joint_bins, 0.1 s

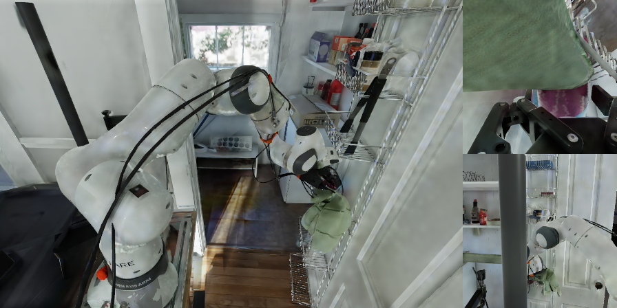R joints 51 57 -20 -94 16 177 1, 673 393 -15, 51 10 -86, -43 89 -15, 81. Camera 192 -282 592, 6 84 -53, 100 -6 0

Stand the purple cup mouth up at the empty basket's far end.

128 128 128 128 128 129 128 234
